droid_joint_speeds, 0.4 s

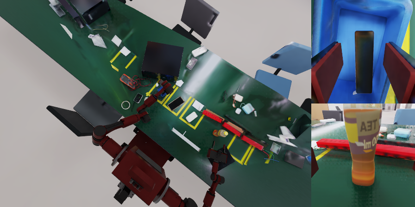R joints 108 -39 -107 -97 68 17 -14, 556 -440 133, 93 34 -14, 34 -94 -1, 92. L joints -144 -111 91 -55 13 99 -6, 695 268 81, 20 -3 -98, -13 -99 0, 40. Camera 288 94 1472, 15 12 -98, 62 -79 0

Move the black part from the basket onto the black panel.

[0.00, 0.00, 0.00, 0.00, 0.00, 0.00, 0.00, 0.00, 0.04, 0.01, 0.00, 0.04, 0.00, -0.08, -0.01, 0.57]
